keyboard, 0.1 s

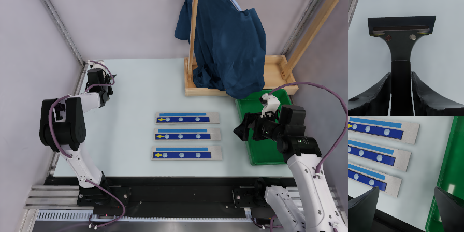R 262 686 351, -40 60 70, 92 29 27, 88. L -359 772 626, -24 52 82, 97 8 24, 28. Camera 858, -2 86 51, 100 2 0

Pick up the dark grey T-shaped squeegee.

L> d11 r2 s4 k2 e2 j1 x28
